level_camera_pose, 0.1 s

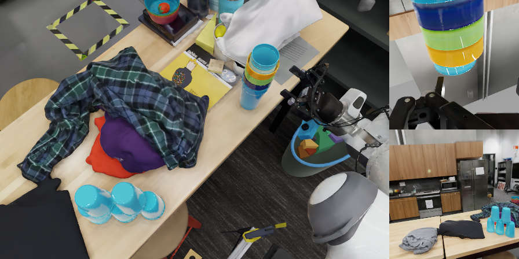R 242 674 433, -82 -36 44, -42 -15 -90, 88. Camera 909, 0 92 39, 100 0 0
R561669358418464544458485410088

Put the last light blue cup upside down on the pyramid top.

R563671362423459549447497415088
